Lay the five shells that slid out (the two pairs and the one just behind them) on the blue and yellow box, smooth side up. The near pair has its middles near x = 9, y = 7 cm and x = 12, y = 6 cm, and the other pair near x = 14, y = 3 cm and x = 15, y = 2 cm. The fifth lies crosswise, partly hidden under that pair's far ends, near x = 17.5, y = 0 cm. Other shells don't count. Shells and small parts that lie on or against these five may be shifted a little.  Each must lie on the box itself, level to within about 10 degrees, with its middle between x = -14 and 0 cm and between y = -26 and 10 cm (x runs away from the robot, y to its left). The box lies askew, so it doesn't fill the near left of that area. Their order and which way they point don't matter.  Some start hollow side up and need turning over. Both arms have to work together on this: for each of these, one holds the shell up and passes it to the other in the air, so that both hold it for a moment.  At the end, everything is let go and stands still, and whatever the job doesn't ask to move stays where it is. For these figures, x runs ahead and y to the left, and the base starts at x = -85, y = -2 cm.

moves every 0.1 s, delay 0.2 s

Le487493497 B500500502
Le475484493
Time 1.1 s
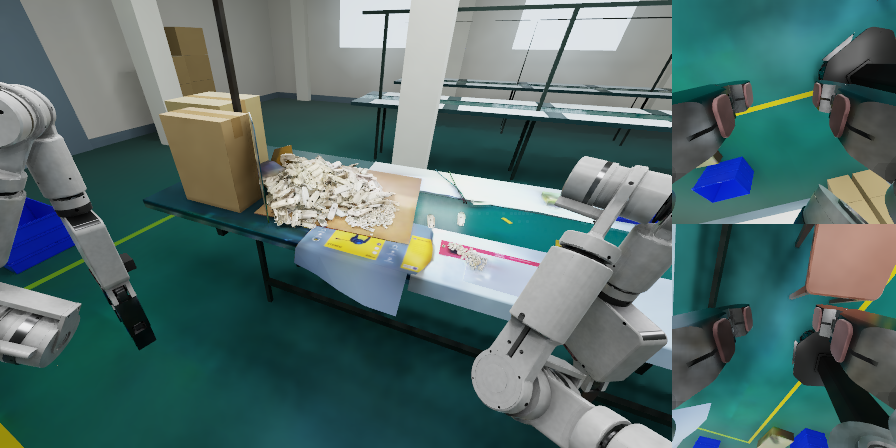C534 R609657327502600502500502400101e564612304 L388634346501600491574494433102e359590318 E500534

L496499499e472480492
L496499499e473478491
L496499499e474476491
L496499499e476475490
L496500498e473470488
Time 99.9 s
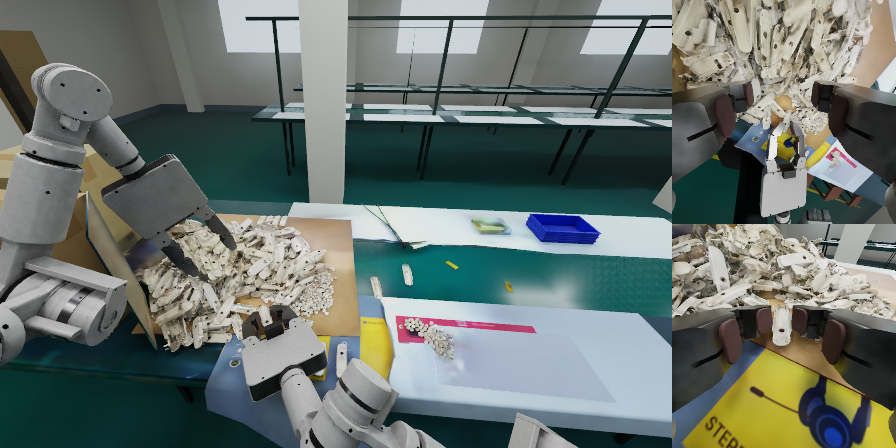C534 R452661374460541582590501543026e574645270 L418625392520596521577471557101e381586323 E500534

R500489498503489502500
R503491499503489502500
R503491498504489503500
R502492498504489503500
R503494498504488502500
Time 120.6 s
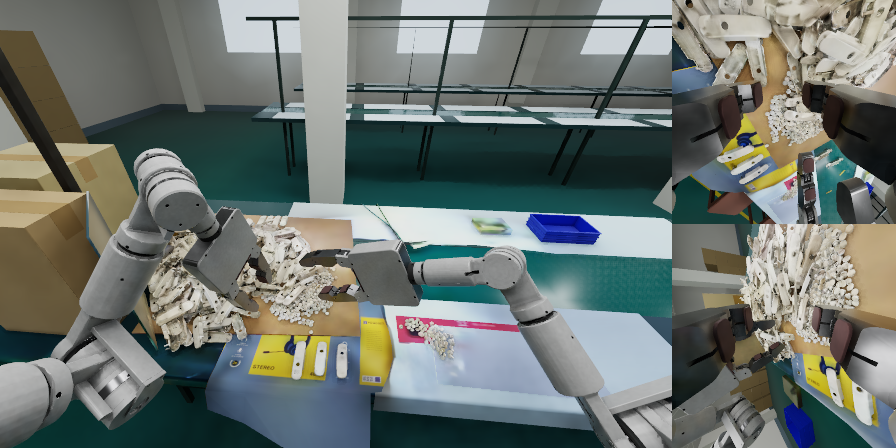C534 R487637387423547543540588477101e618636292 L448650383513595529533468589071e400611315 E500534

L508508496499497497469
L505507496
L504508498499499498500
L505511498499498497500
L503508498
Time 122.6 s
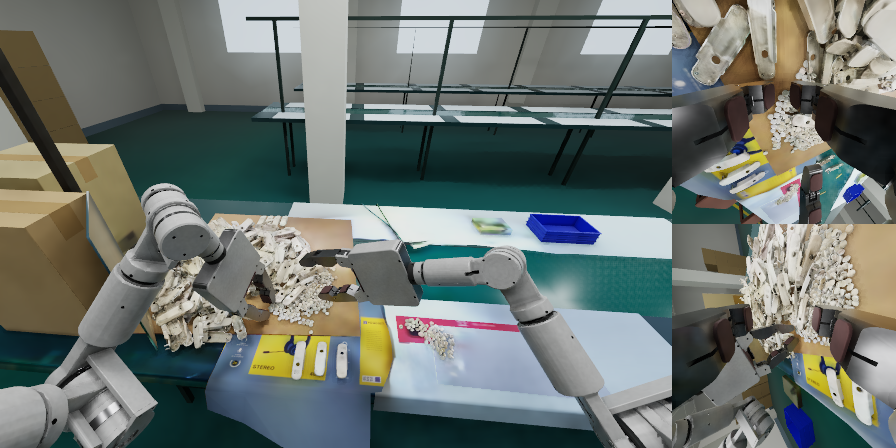C534 R487637387423547543540588477101e618636292 L451664382519594528526468591034e396621309 E500534

L492500503
L492500503e502502498
L494500503e503502498
L496499502
L498498500
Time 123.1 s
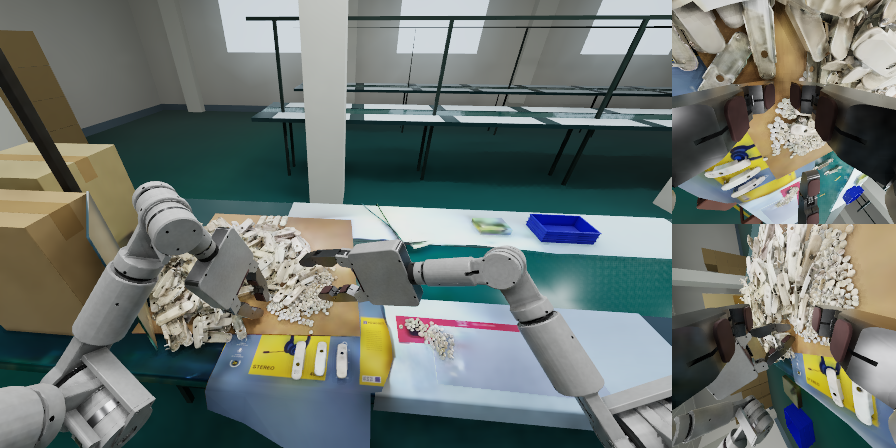C534 R487637387423547543540588477101e618636292 L447664384519594528526468591034e395621308 E500534

L502496499
L503492499
L503487499
L503487500
L502487500500500500533
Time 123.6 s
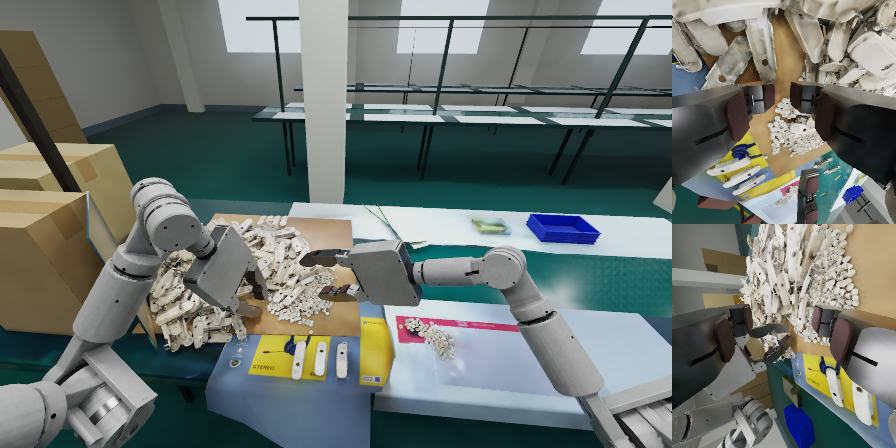C534 R487637387423547543540588477101e618636292 L446661383519594527526468591034e396620309 E500534

L501486500500500500533
L502486501501500500508e508493504
L501487500e507494504
L501487500500500499538
L500486501500500499538
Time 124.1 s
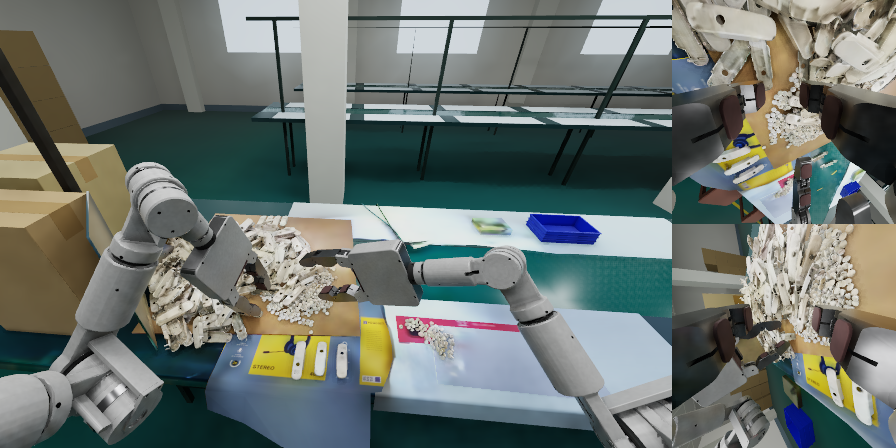C534 R487637387423547543540588477101e618636292 L447655383518594528526468591065e399616312 E500534

L500486500500500500510
L501492500
L501497501
hold
hold
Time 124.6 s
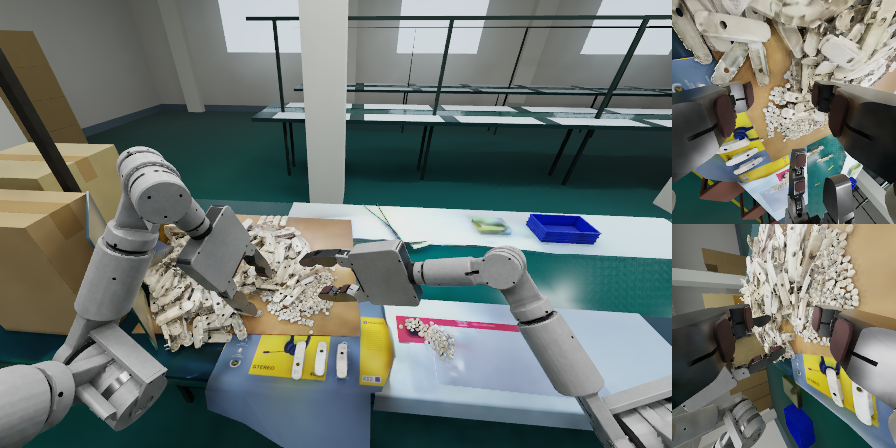C534 R487637387423547543540588477101e618636292 L448649383519594528526468591101e400613314 E500534

hold
L497499501500501501500e499498501
L491496504500504502500e495494504
L483492507500509504500e490488507
L476487510501512505500e485482509
L471483512501514505500e482478510
L468479512501516505500e481474511
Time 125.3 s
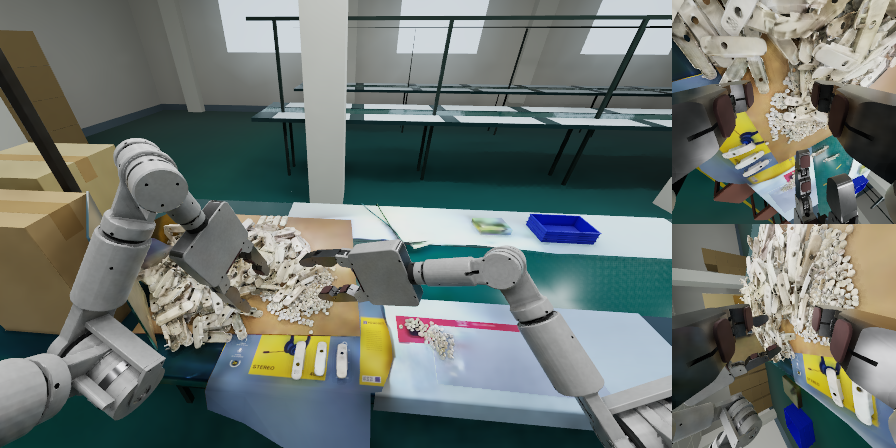C534 R487637387423547543540588477101e618636292 L443647385518595526537469588101e397609317 E500534

L468475511501517505500e480471510
L468473510501517504500e479470510
L470472509501516502500e480471507
L475473507502514501500e482474505
L480476505502512501500e484478504
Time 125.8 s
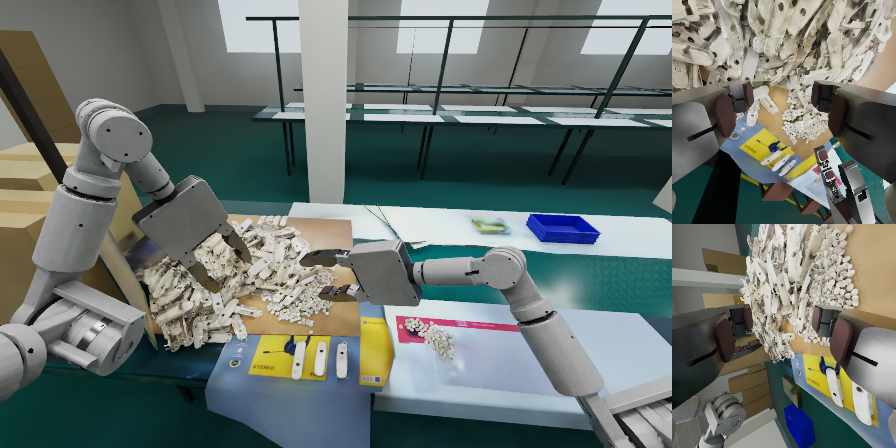C534 R487637387423547543540588477101e618636292 L427635390518596522566472570101e387596322 E500534

L485481503501509501500e489482503
L491488502501505500500e494489501
L497495501e497497500
hold
hold
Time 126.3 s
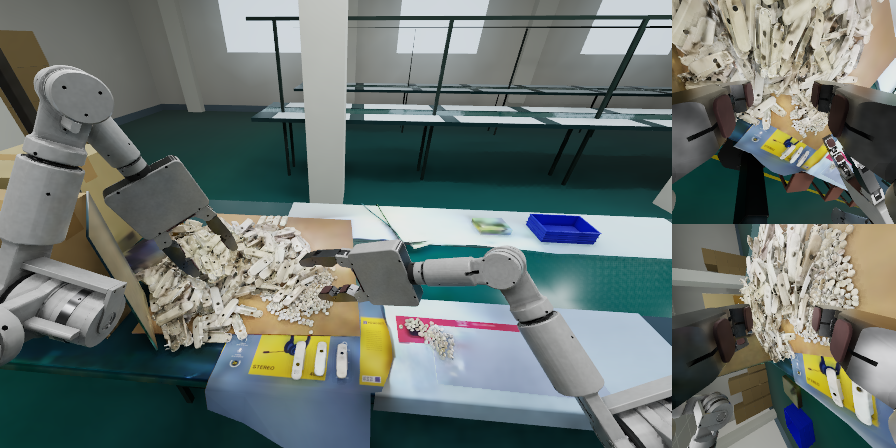C534 R487637387423547543540588477101e618636292 L419625392520596521577471556101e381586323 E500534

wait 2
R490500500500499500500e492500502
R464500498500494501500e471497509
R433500491500488501500e449493514
R412502478499485501500e434488515
R406501465499483500500e432485511
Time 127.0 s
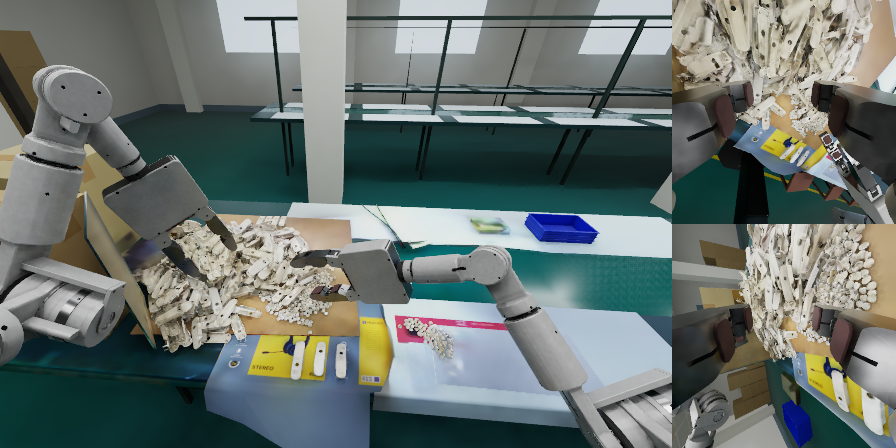C534 R476638387420547538542589480101e610635294 L419625392520596521577471556101e380586323 E500534

R418502461500484500500e440484506
R447501471500490500500e463490501
R479501487499496500500e485495500
R496499497
hold
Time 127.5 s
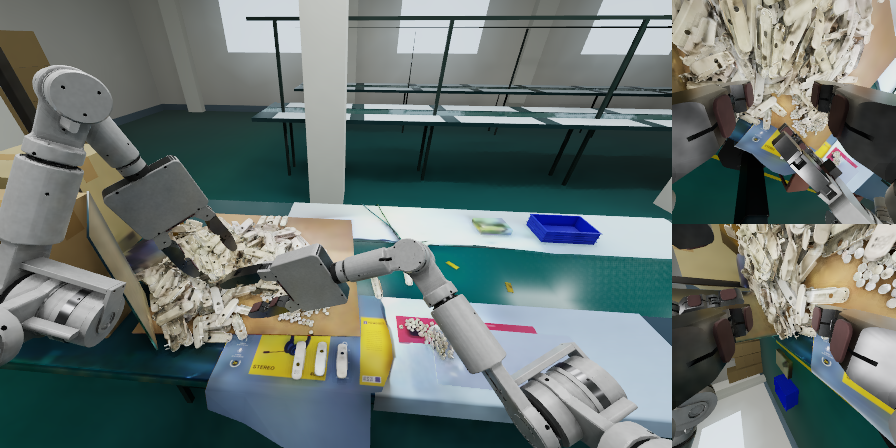C534 R439640372414547518546588490101e583629298 L418625392520596521577471556101e380586323 E500534

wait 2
R497501505
R495502511
R496501509
R496503508
R496505510
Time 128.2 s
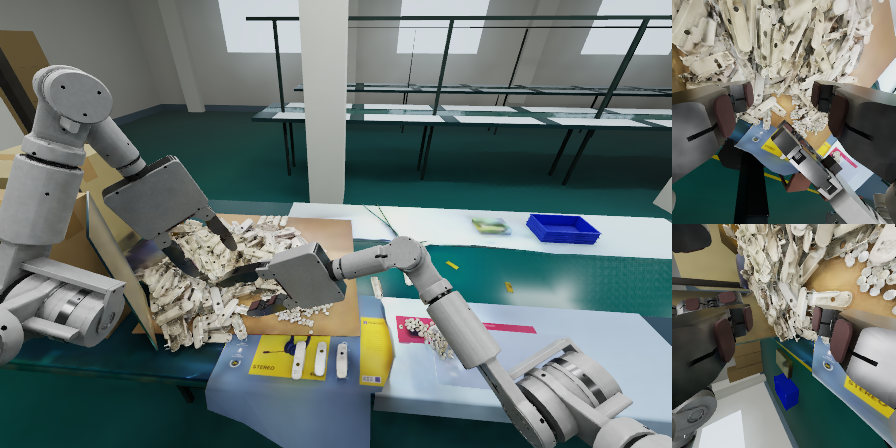C534 R438641374413547517546588490101e581627299 L418625392520596521577471556101e380586323 E500534

R496504509
R496506508
R496509508
R497508506
R499508504
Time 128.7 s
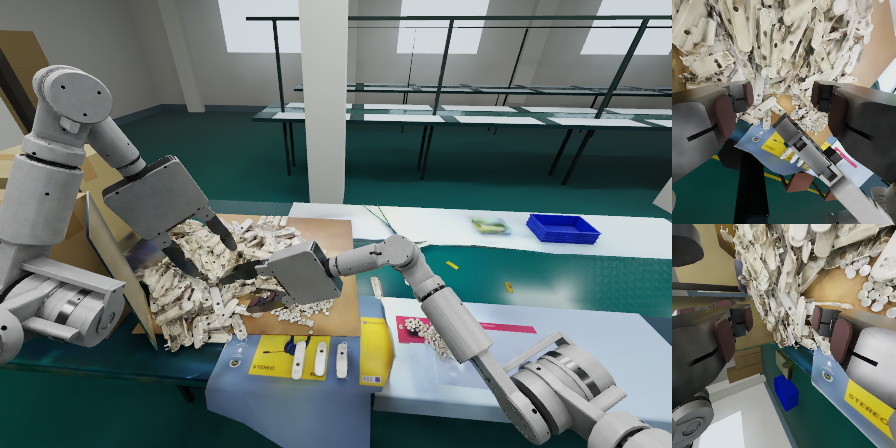C534 R436644379413547517546588490101e579625301 L418625392520596521577471556101e380586323 E500534

R499510503
R500511501
R500510500
R500507500
R500505500
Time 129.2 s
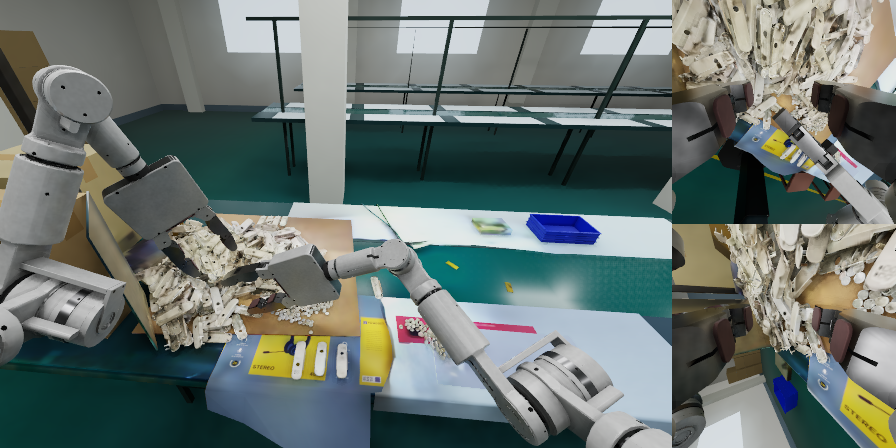C534 R435648382413547517546588490101e578625300 L418625392520596521577471556101e380586323 E500534

R498503501500503500500
R496501501500505500500
R494501501501505500500
R493500503501507500500
R493501503500508500500
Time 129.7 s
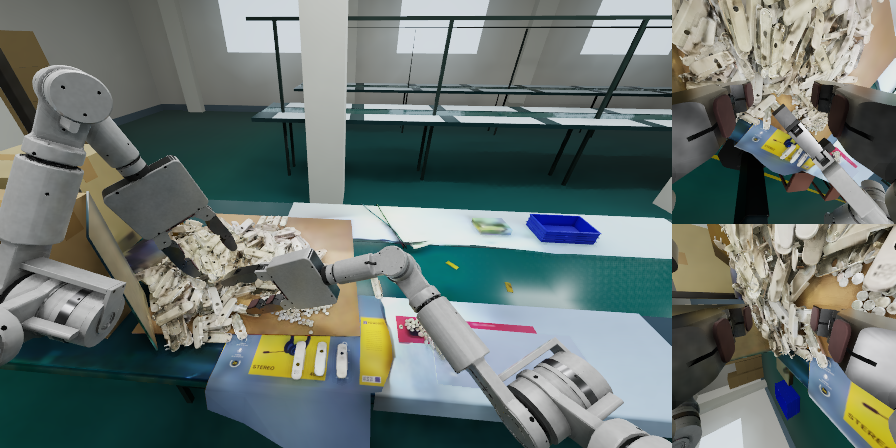C534 R434650383414546522545589488100e578627298 L418625392520596521577471556101e380586323 E500534

R492500503500508500500
R492500502500507500500
R493500501500505500500e499501499
R495499501500504500500e502499502
R497501500500503499500
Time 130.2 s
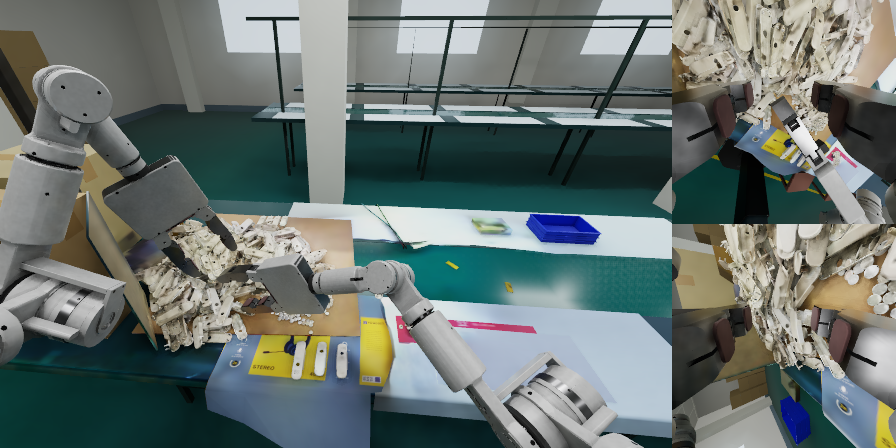C534 R430649385418546534542589482101e575631293 L418625392520596521577471556101e380586323 E500534

R499497500
R499492500
R501489499
R503486499
R503488500
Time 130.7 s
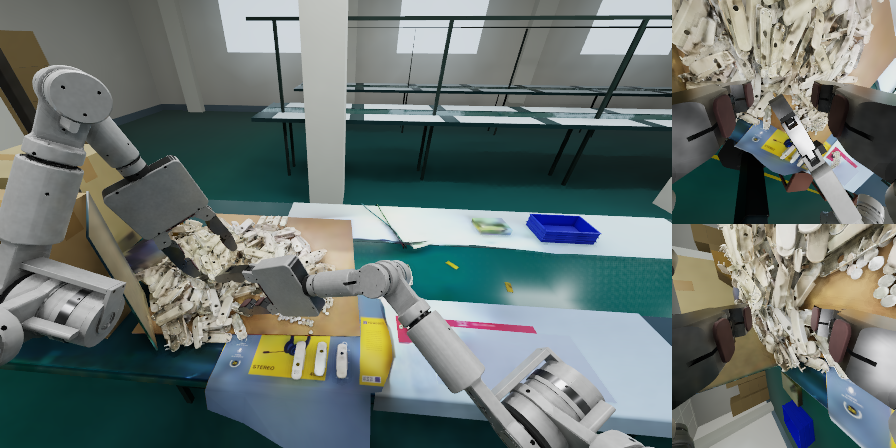C534 R429649385420547537543588479101e576630294 L418625392520596521577471556101e380586323 E500534

R504490496501501500500
R506491492e509503501
R506491491500502500500e509502502
R507492492
R504494495501501500500
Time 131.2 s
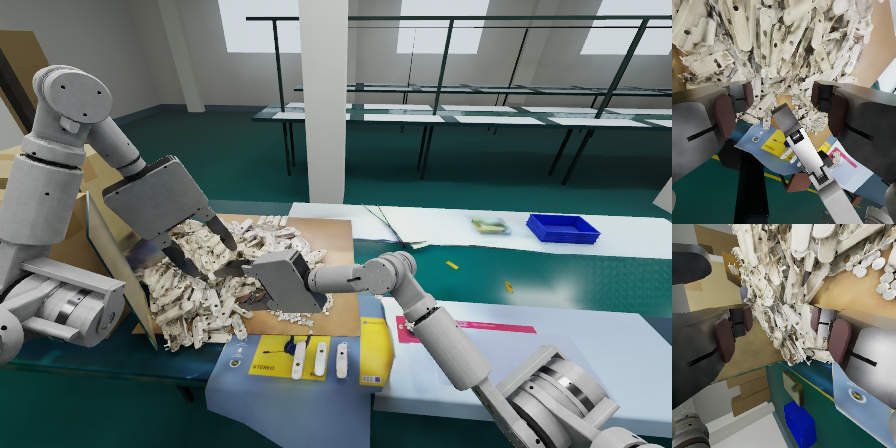C534 R431643382420547538542588479101e577630295 L418625392520596521577471556101e380586323 E500534

R501498499
hold
hold
hold
R499500498500501500500e499500500
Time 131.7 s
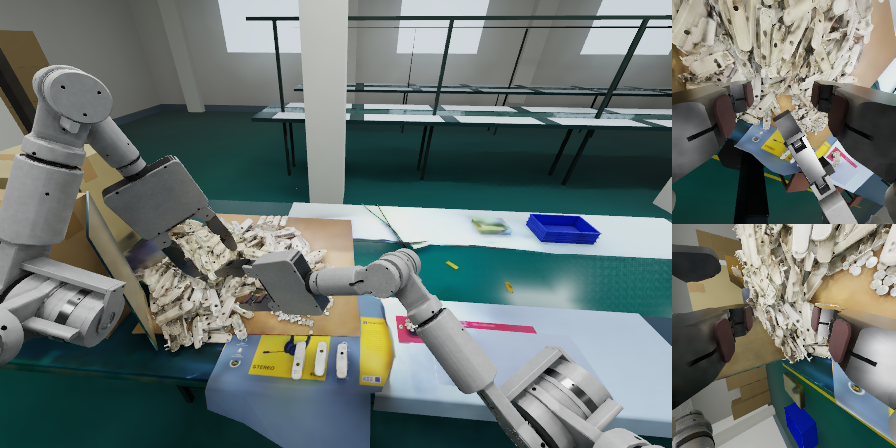C534 R433640381421547540542588479101e579630295 L418625392520596521577471556101e380586323 E500534

R497499493499503499500e498498501
R496497489499504498500e496496502
R495495486500505498500e494496502
R496492486500507498500e494495503
R497488487501508499500e494495504
R497486489502508501500e495496503
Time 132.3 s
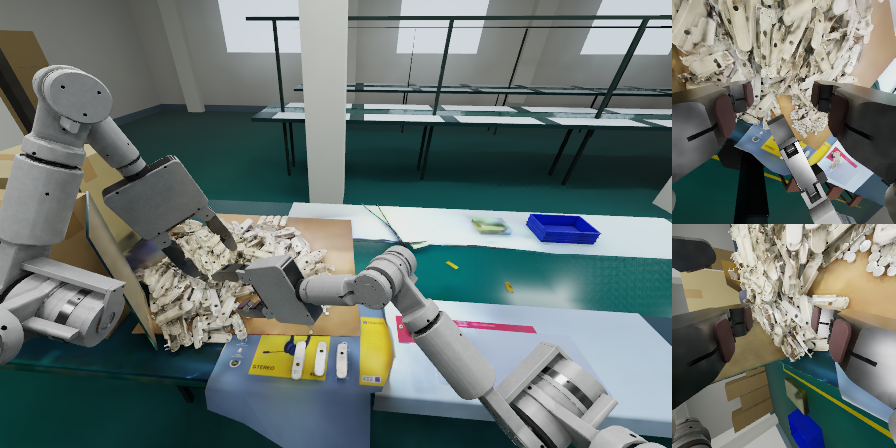C534 R432640376426550545542587473101e577630295 L418625392520596521577471556101e380586323 E500534

R498487492502506502500e497497502
R499491495501503501500e498498501
R499496498e498499500
hold
hold
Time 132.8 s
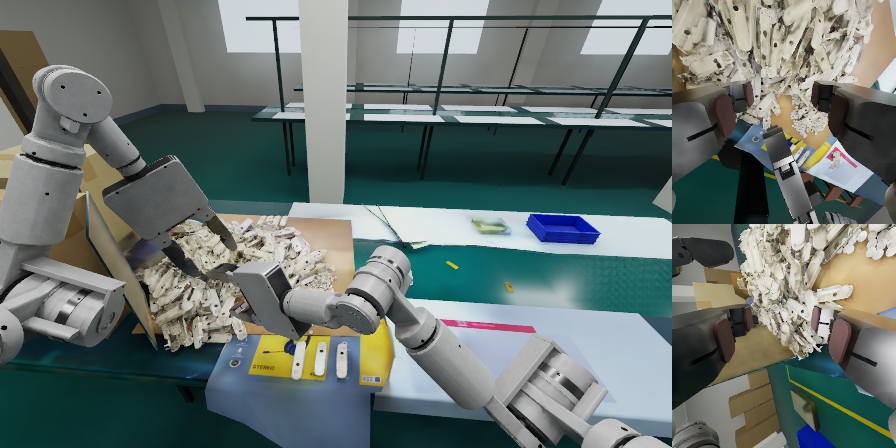C534 R431635372431548554538588470101e575628296 L418625392520596521577471556101e380586323 E500534

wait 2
R499503497500501500500e498501498
R498511491499505499500e493501495
R496517486499508498500e486500493
R494514482500509499500e483500491
R494508482501510501500e482500490
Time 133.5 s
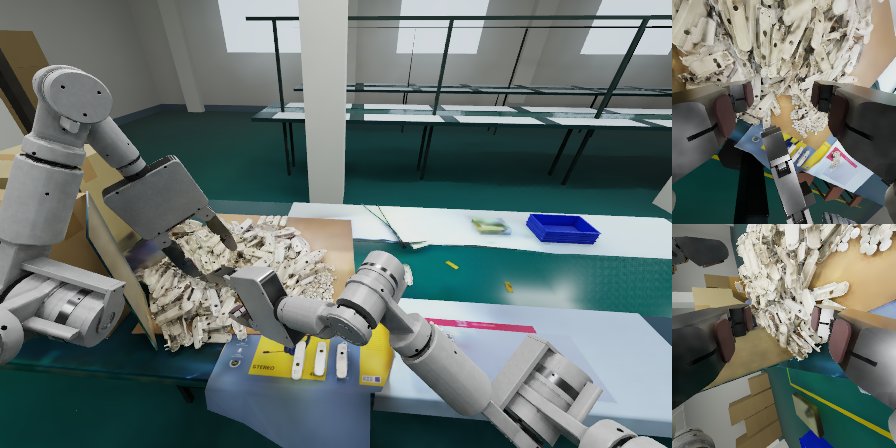C534 R431638370435549557537587467101e573628296 L418625392520596521577471556101e380586323 E500534

R495501484502508502500e485500491
R497498489502505501500e491500494
R498500496e496500498
R499500498
hold
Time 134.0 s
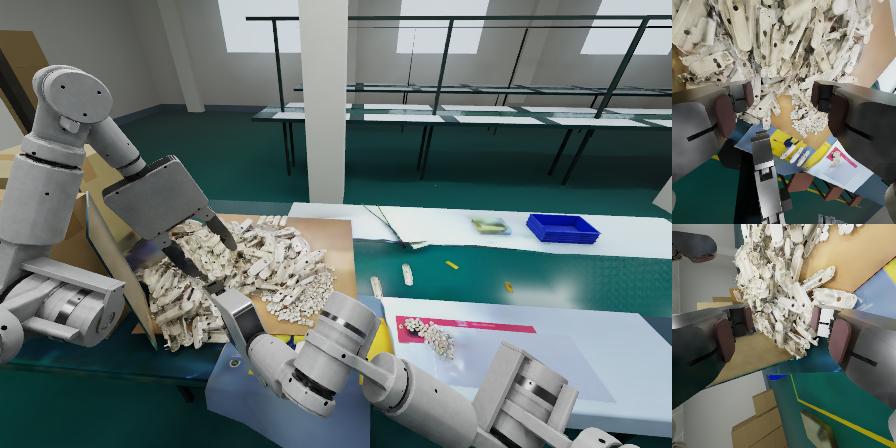C534 R429640364443547567530588464101e565628292 L418625392520596521577471556101e380586323 E500534

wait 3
R502501506
R503502511
R503502509
R503503508e504506496
R504506510e506507495
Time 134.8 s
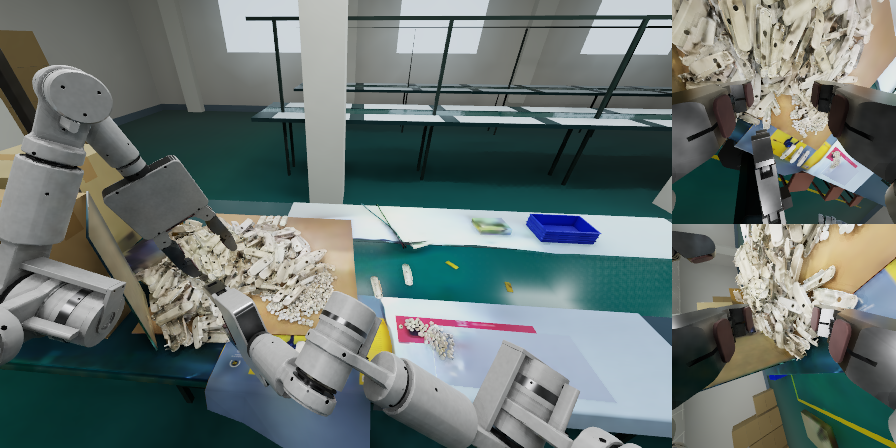C534 R429641365443547567530588464101e566628292 L418625392520596521577471556101e380586323 E500534

R504506508
R504508508
R503510509
R503509507
R502510503
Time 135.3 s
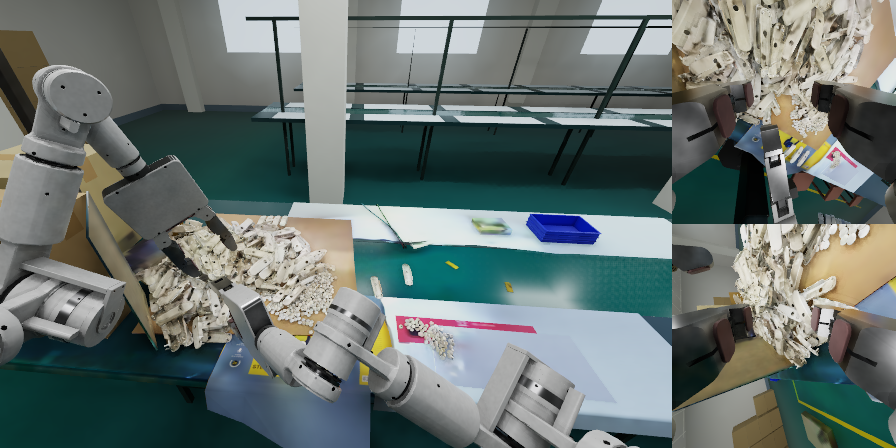C534 R431643370442547567530588464101e568629291 L418625392520596521577471556101e380586323 E500534

R501512502
R501512501
R501510501e504507493
R501508500e503507494
R500507499
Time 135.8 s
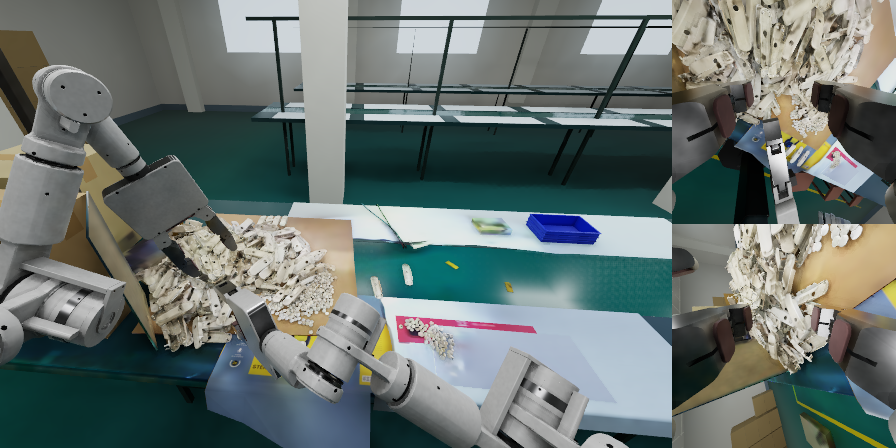C534 R431649371442547567530588464101e570631291 L418625392520596521577471556101e380586323 E500534

R501503499500498500500
R503501498
R506501497500495500500
R507500495500491500500
R511501499500491500500
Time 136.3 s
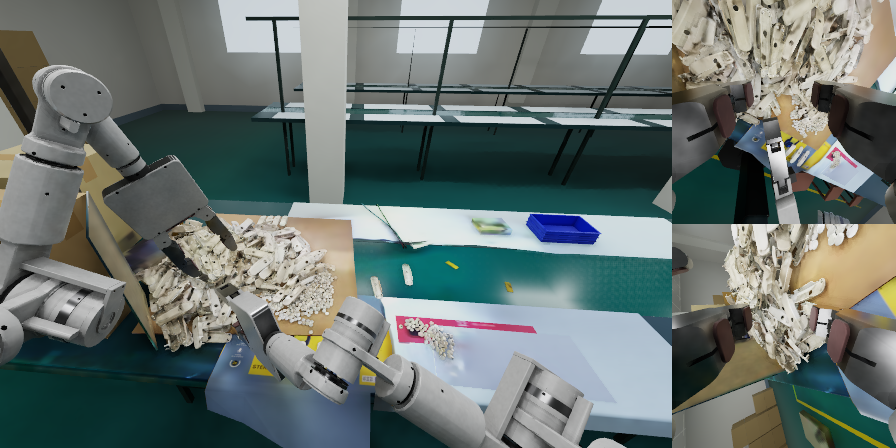C534 R431650370440546565531589465099e574633290 L418625392520596521577471556101e380586323 E500534

R511501500500490500500
R512501501500490500500
R512501501500491500500e527501505
R510501502500493500500e518503499
R508502502500494500500
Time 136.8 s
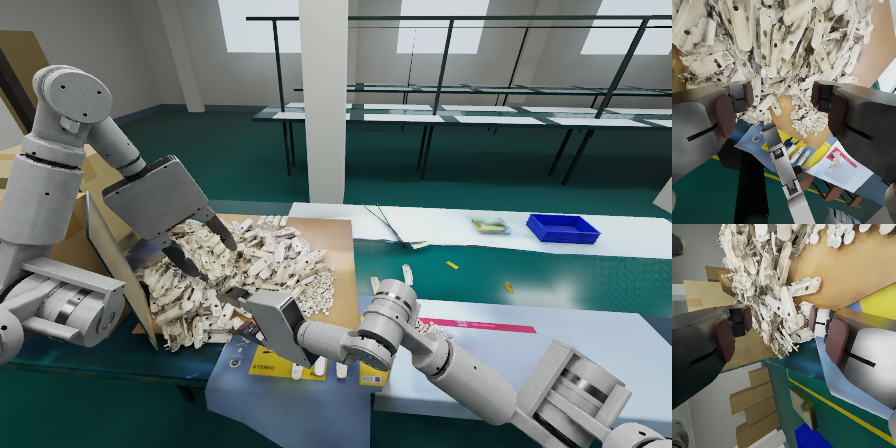C534 R435650368428546552537589472100e589633297 L418625392520596521577471556101e380586323 E500534

R505497502500497500500
R503493502
R500489500e491503496
R500487500e489503494
R499487499
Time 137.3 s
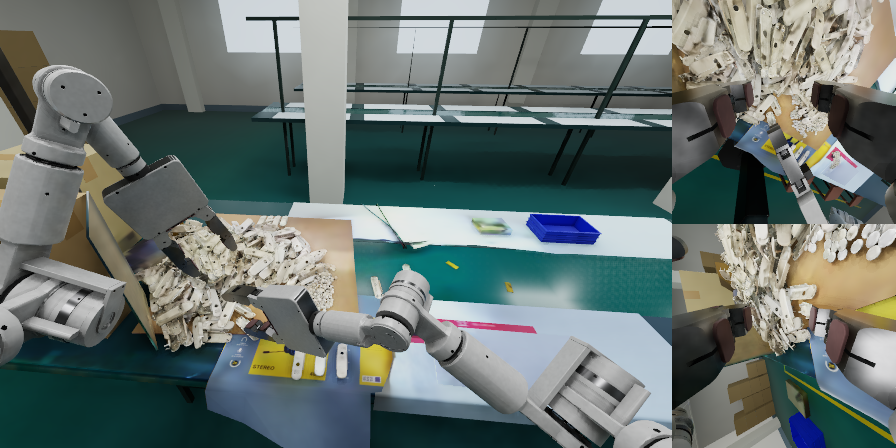C534 R439649369425547547539588474101e595632298 L418625392520596521577471556101e380586323 E500534

R502488498
R505488497
R506487497500501500500e494503495
R506488497e492505493
R503491496500501500500
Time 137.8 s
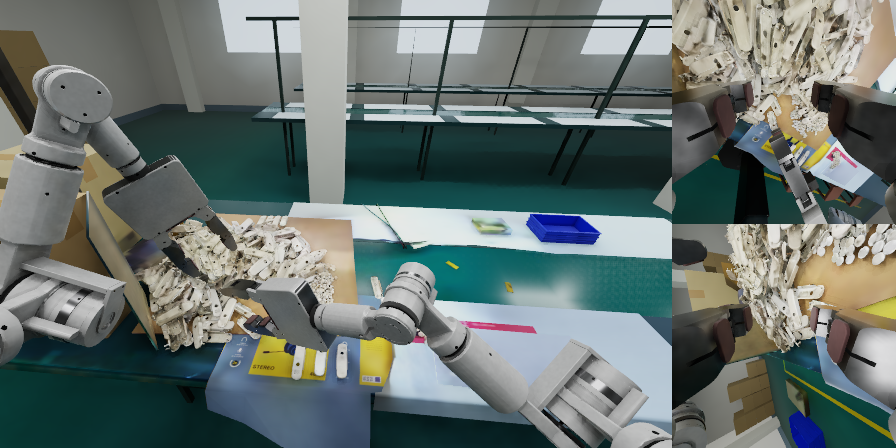C534 R440643368426547547539588474101e593633297 L418625392520596521577471556101e380586323 E500534

R502497499
hold
hold
hold
Re500500499
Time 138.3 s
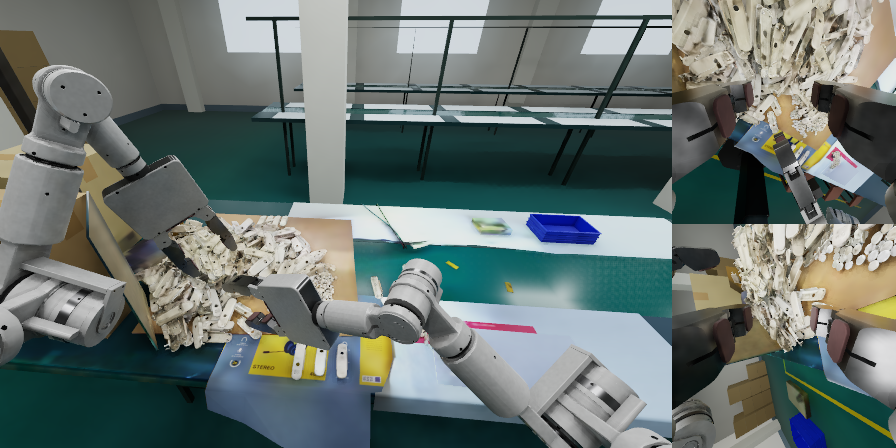C534 R442640367426547548539588474101e591634295 L418625392520596521577471556101e380586323 E500534

R500501500503499499500e500501498
R501502500506497497500e501503497
R502503499508496495500e501503496
R503505499510495494500e501505495
R503505499512494493500e502506493
R504507498513493491500e502506492
R504507498515492490500e502507492
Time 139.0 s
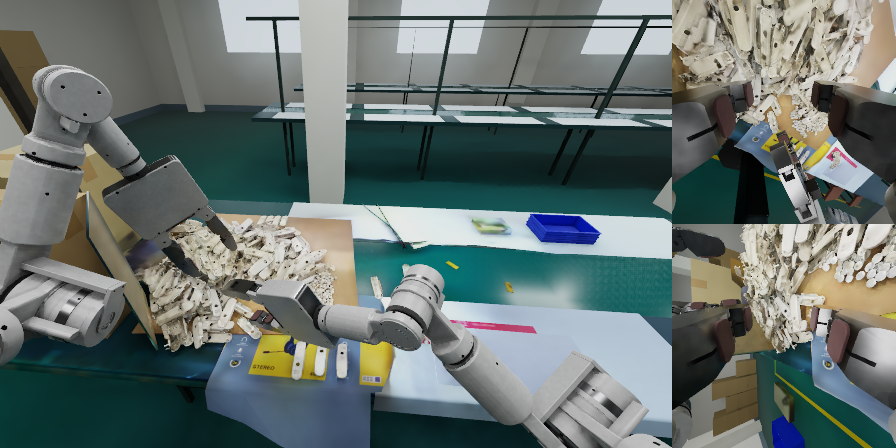C534 R442641367427546550548587490101e592636293 L418625392520596521577471556101e380586323 E500534

R504506498516492490500e503508490
R504507498517491489500e504508489
R504508497517491489500e504509489
R505509497518491489500e505509488
R505508496518491488500e504509488
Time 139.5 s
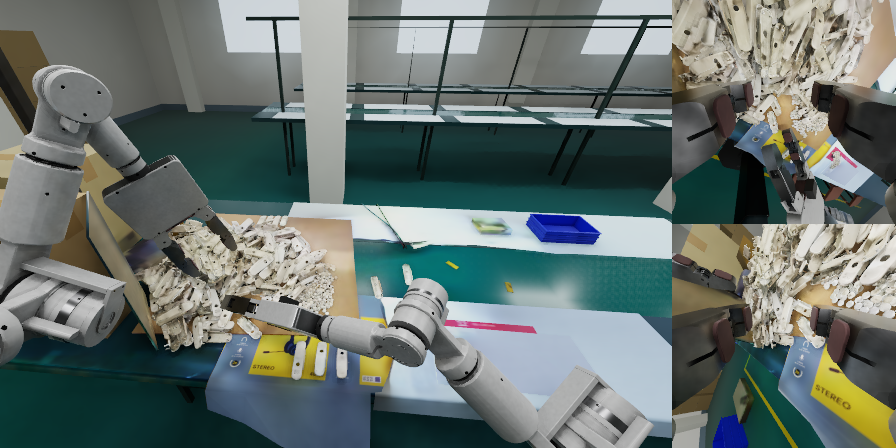C534 R444645365427545552563573526101e593640288 L418625392520596521577471556101e380586323 E500534

R506508496518492488500e503508489
R505507496518491488500e504508488
R505508496517491488500e503507489
R505506496516492489500e502506489
R504505496515493489500e501506490
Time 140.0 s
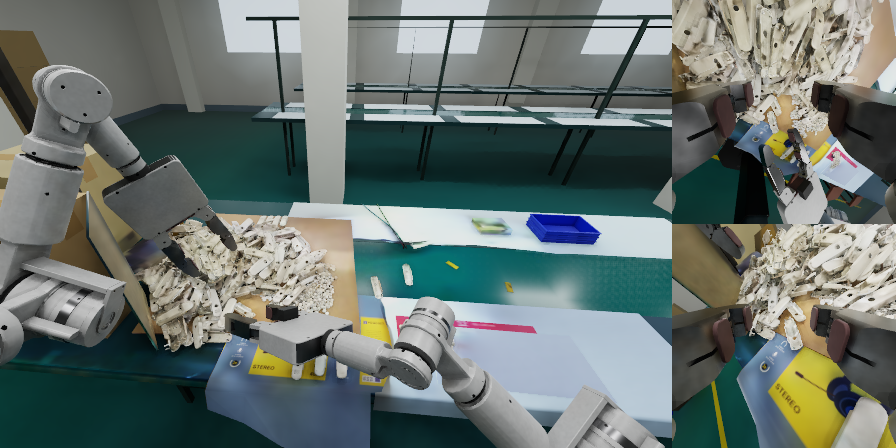C534 R447649363428543555569541559101e595644282 L418625392520596521577471556101e380586323 E500534

R504505497513494490500e501505491
R503504497512494491500e502504492
R503504497510495493500e503504493
R502503497508497495500e502503494
R502503498506497496500e501502495
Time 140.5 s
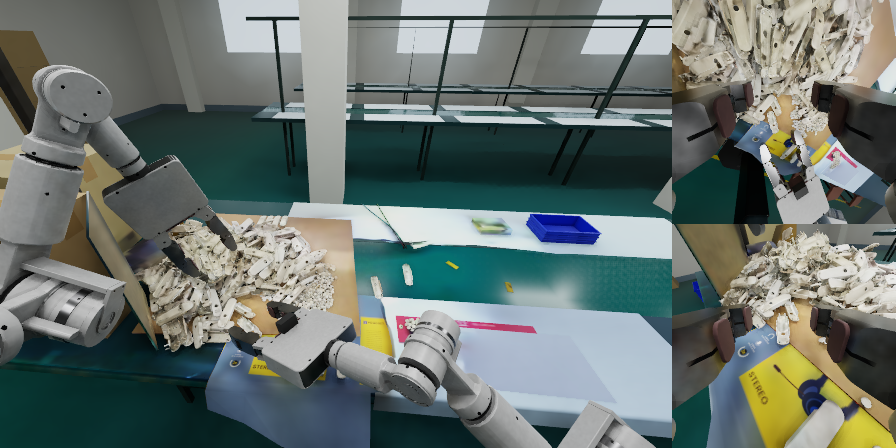C534 R449652362429541557566510575101e596647277 L418625392520596521577471556101e380586323 E500534

R501502498503498497500e500501497
Re499500500
hold
hold
hold
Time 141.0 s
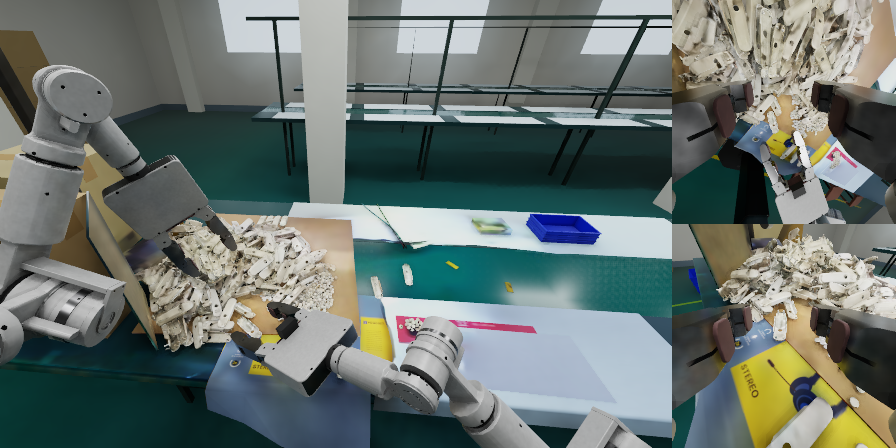C534 R450653361429541558563500577101e597648276 L418625392520596521577471556101e380586323 E500534

hold
R497501502500500500460
R494501504500500500460
R493502504500500500493
R493504504
R495503502
R496503501
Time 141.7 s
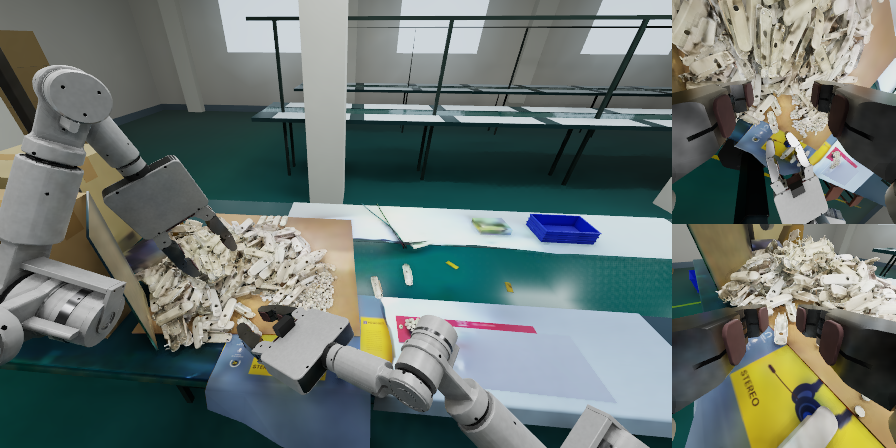C534 R447653362429541558563501577055e596647276 L418625392520596521577471556101e380586323 E500534

R496504502
R496505502
R497504502
R498504501
R498504501
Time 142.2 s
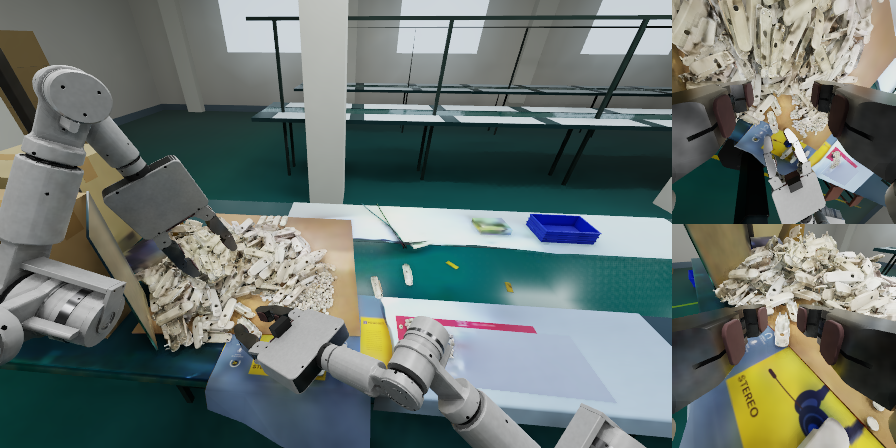C534 R445655363429541558563501577056e594647276 L418625392520596521577471556101e380586323 E500534

R498504500
R499504500
R499503501
R499502501
R500502500e498502495
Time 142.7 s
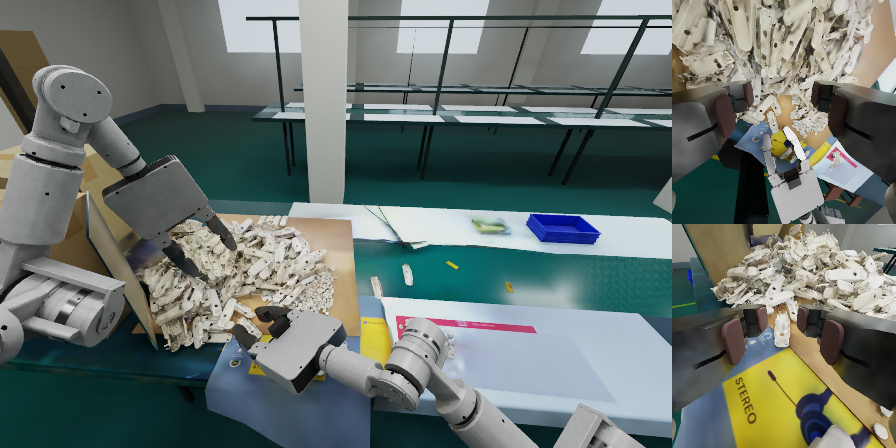C534 R444657364429540558564501577056e594647276 L418625392520596521577471556101e380586323 E500534

R500503500e499502495
R499503499
R500502500
R500502500
R499503500
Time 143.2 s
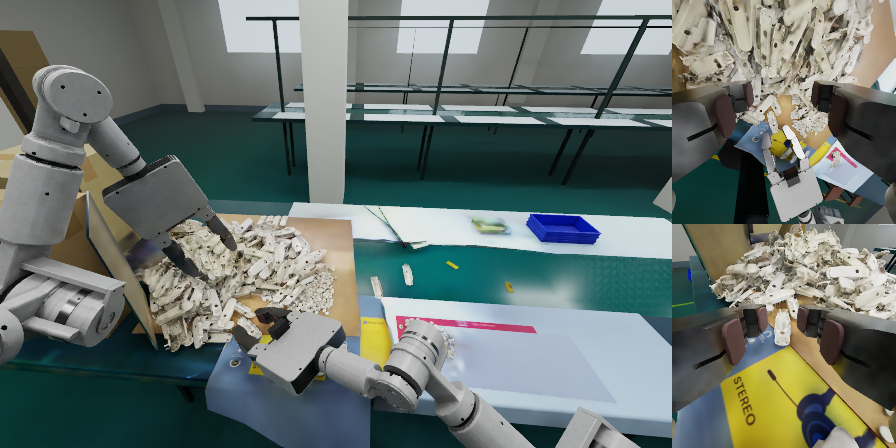C534 R444658364429540558563500577056e594648275 L418625392520596521577471556101e380586323 E500534

R499503500
R500502500
R500502500
R500503500
R500502500
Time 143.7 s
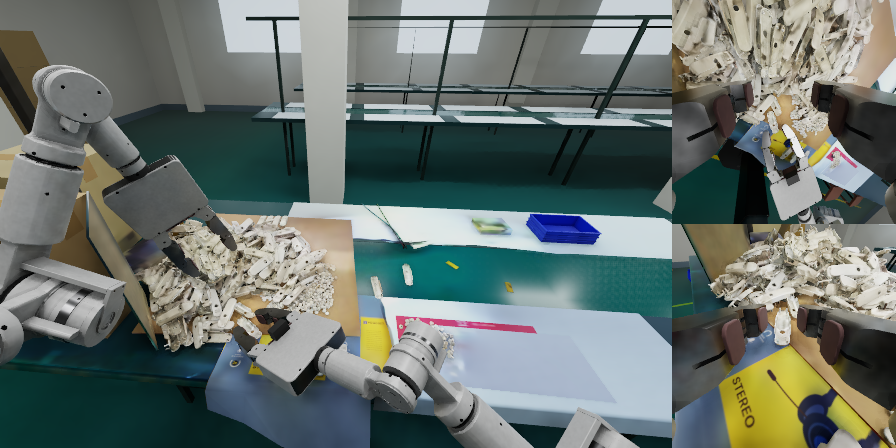C534 R444659364429540558563501577056e594648274 L418625392520596521577471556101e380586323 E500534

R500502500
R500502500
hold
hold
hold
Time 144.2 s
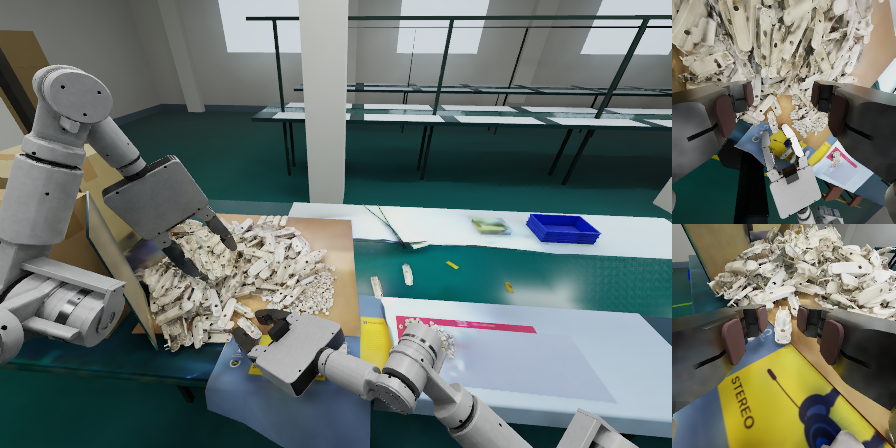C534 R444660364429540558563501577056e594648274 L418625392520596521577471556101e380586323 E500534

hold
R501502500
R501504500
R501505500
R501505500
R500503500500501500491
R500501500500501500491
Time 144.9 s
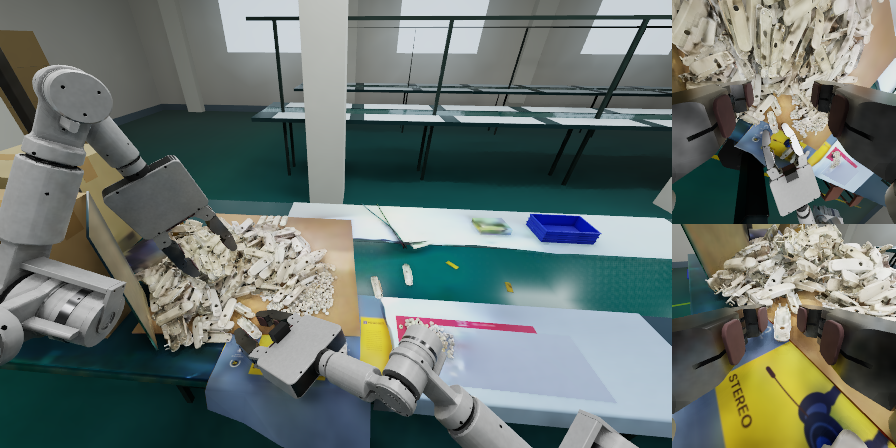C534 R444662364429540558563501577056e594648274 L418625392520596521577471556101e380586323 E500534

R499500500500500500495
R499500501
R499500501
R499500501
R499500501500500500494
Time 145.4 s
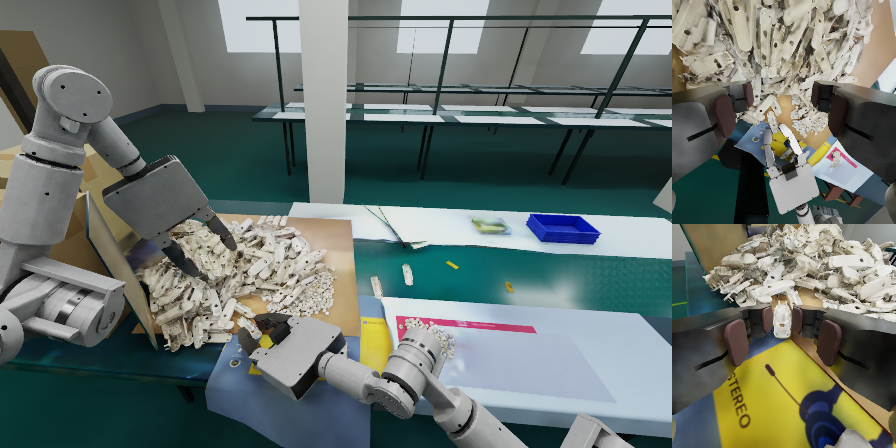C534 R444663364430541558564500577040e594649273 L418625392520596521577471556101e380586323 E500534

R499500501500500500494
R499501501
R498501501500500500495
R498500501500500500492
hold
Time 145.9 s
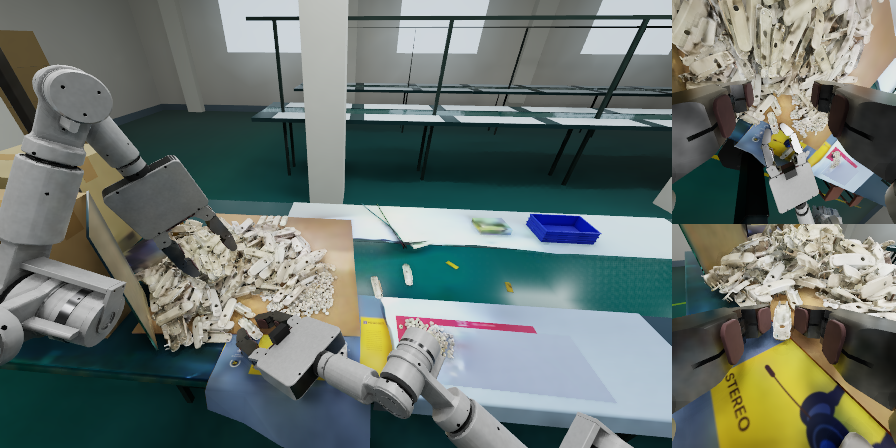C534 R444663365430541558564500577033e594649273 L418625392520596521577471556101e380586323 E500534

hold
hold
hold
hold
hold
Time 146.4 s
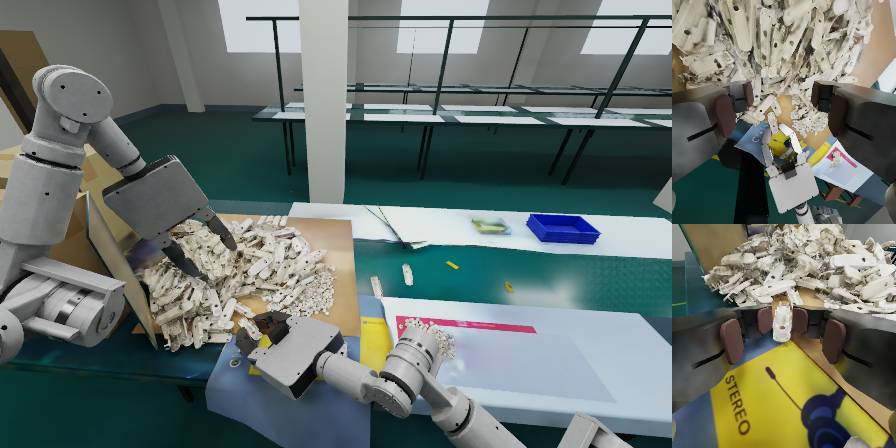C534 R443663365430541558564500577026e593649273 L418625392520596521577471556101e380586323 E500534

hold
R500497500
R500495500
R499490501
R500487500
R502486501501499502500
R504486502503499504500
R507489503503499504500
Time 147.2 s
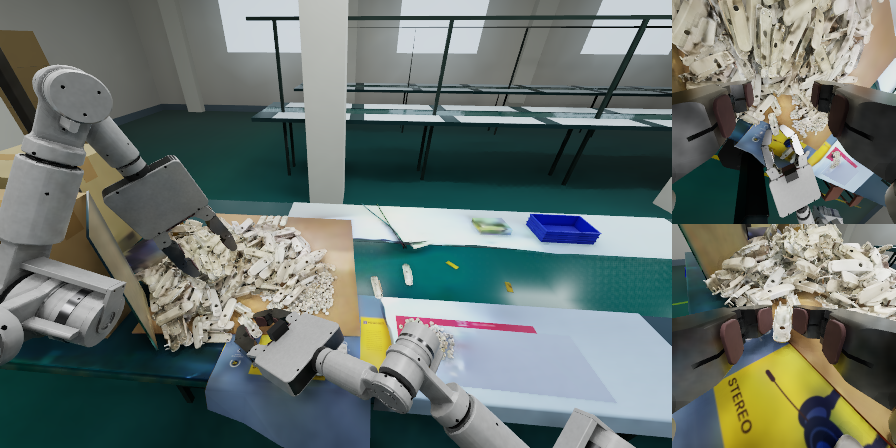C534 R443660365429541558564501577026e593648274 L418625392520596521577471556101e380586323 E500534

R508491502503499504500
R511492504503500503500
R511493504503499503500
R506495503502499502500
R508497503502500502500
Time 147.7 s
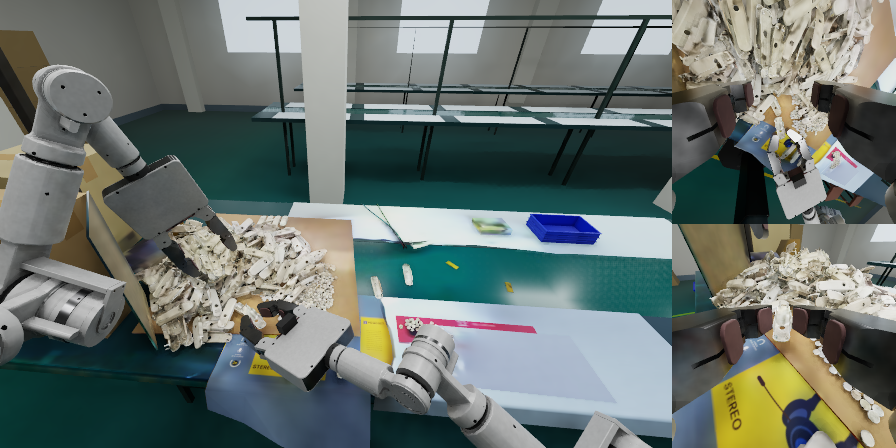C534 R447653367426531559563501578026e601649274 L418625392520596521577471556101e380586323 E500534

R510493503503499503500
R512495504502499503500
R509496504502500502500
R505499502
hold
